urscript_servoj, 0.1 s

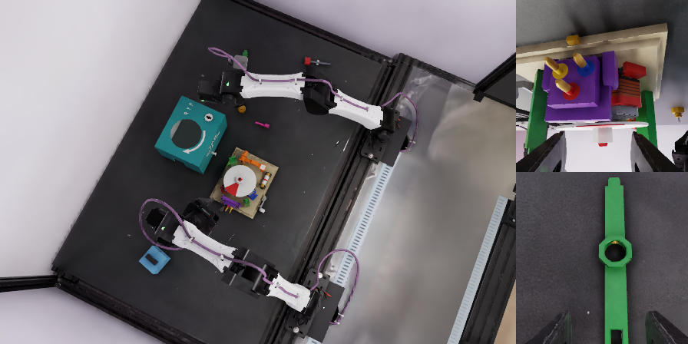R joints 19 149 136 -75 42 92, 514 -251 60, 23 -62 -75, -95 -30 -5, 40. L joints -3 128 105 -79 44 -71, 382 167 94, -20 -68 -70, 96 -28 1, 36. Camera 192 275 1369, 9 -20 -98, -90 -43 0
servoj([0.3267, 2.6003, 2.3740, -1.3084, 0.7253, 1.5982]) # right
rq_move(137) # right
servoj([-0.0485, 2.2374, 1.8265, -1.3798, 0.7594, -1.2473]) # left
rq_move(151) # left

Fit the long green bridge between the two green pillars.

servoj([0.3029, 2.6267, 2.3765, -1.3207, 0.7846, 1.5870]) # right
rq_move(135) # right
